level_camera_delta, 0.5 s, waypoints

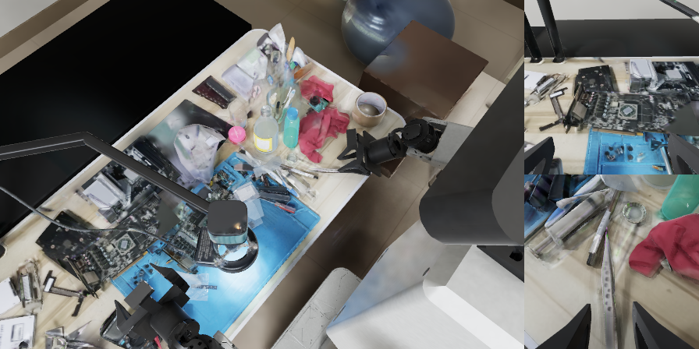R 209 899 458, -71 70 3, 5 1 100, 33. L -244 775 128, -72 32 61, 65 1 76, 89. Camera 941, 0 90 43, 100 0 0

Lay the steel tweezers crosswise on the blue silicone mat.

R499510496501500500499
